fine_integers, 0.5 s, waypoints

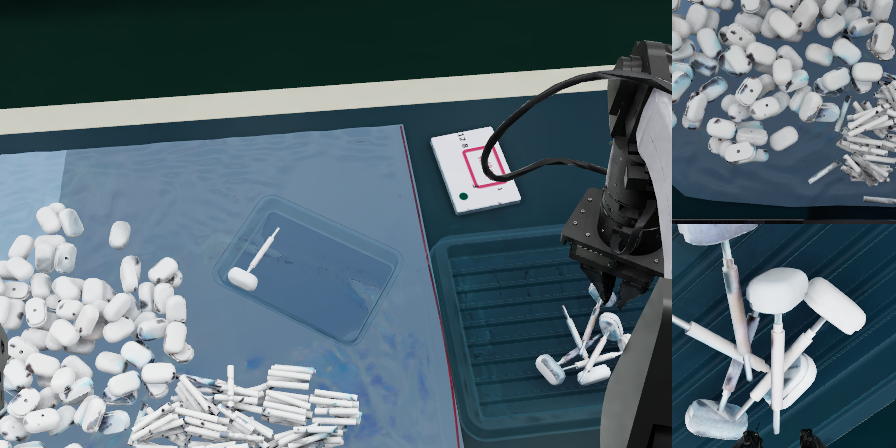R 370 -304 102, -21 -8 -97, -61 -77 19, 13. L 274 229 312, 45 0 -90, 0 -100 0, 94. Camera 55 -13 805, 51 -5 -86, -9 -100 0
36967,-30392,10204,28152,-9904,-2547,1343,27414,22859,31188,30538,38,7184,9400

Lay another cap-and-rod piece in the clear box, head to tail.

36424,-31049,4459,28377,-10064,-3746,1252,27408,22856,31196,30538,32,7187,9400
